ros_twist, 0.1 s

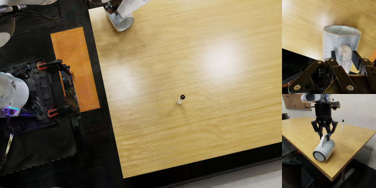R 527 197 109, -5 4 -100, -94 -33 3, 39. Camera 442 -394 1193, 6 21 -98, 96 -28 0

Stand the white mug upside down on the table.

twist: {linear: {x: 0.001, y: 0.001, z: -0.005}, angular: {x: -0.68, y: -0.19, z: 0.00}}
gripper: {position: 0.038}
